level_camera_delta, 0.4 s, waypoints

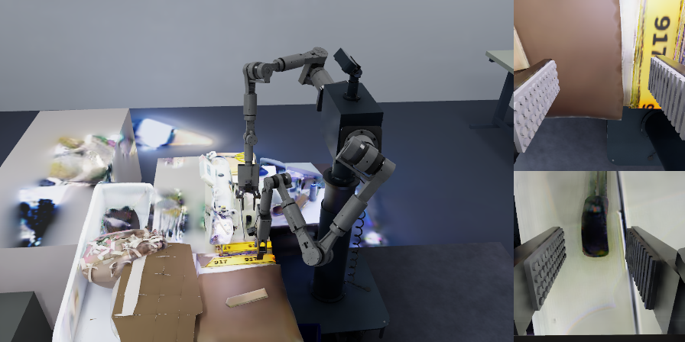R -38 1300 1609, -1 94 -35, -100 0 2, 41. L 6 1247 1270, -11 99 -2, -14 0 99, 59. Camera 1365, 0 56 83, 100 0 0

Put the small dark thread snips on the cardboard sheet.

R500538483500499500501 L501501501500499500502
